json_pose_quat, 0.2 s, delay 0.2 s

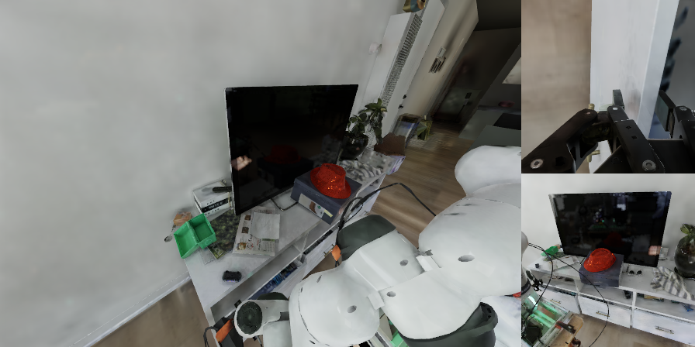R 490 -278 260, -7 -26 -96, 24 -94 24, 35. Camera 579 -36 1157, -40 -75 -53, -89 45 4
{"arm": {"position": [0.490, -0.278, 0.260], "rotation": [0.128, 0.984, 0.115, -0.049], "gripper": 0.035}}

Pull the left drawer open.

{"arm": {"position": [0.488, -0.267, 0.258], "rotation": [0.116, 0.987, 0.104, -0.045]}}
